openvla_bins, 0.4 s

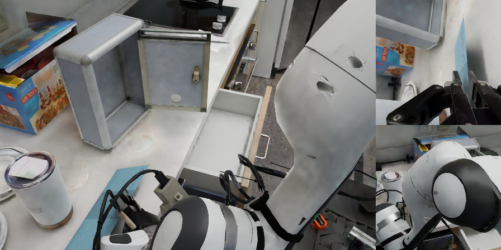R -128 152 651, -40 -27 87, 49 74 46, 14. Camera 808, 0 -73 -68

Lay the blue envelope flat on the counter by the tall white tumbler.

128 128 128 128 128 128 39
